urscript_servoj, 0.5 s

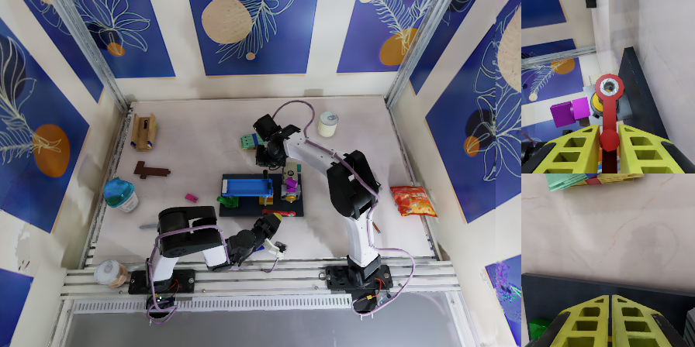R joints 36 118 94 -45 -2 39, 387 -25 75, 26 24 -93, -2 -97 -25, 0. L joints -75 116 24 79 -29 93, 183 -62 57, 69 -70 -20, -4 25 -97, 13. Camera -169 -15 949, 51 1 -86, -2 -100 -2
servoj([0.6234, 2.0551, 1.6372, -0.7875, -0.0346, 0.6836]) # right
rq_move(255) # right
servoj([-1.3089, 2.0196, 0.4141, 1.3793, -0.5056, 1.6286]) # left
rq_move(219) # left

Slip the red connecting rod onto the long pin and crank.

servoj([-1.3008, 2.0110, 0.4081, 1.4097, -0.5006, 1.6452]) # left
rq_move(255) # left
